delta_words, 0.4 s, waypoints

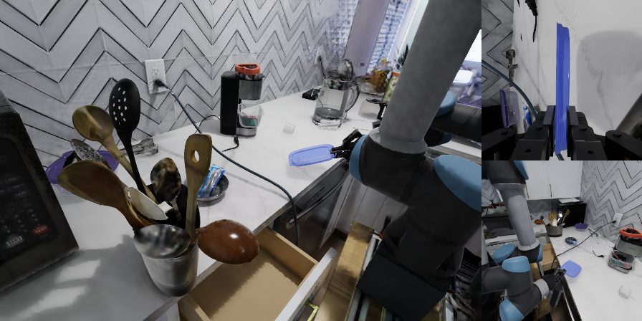R 345 371 676, -90 40 18, 39 91 -10, 9. Camera 463, 3 53 85, 100 -6 0

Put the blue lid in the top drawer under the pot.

R left 79 up 63 near 11 tipnear 14 cw 4 tipright 21 close 9
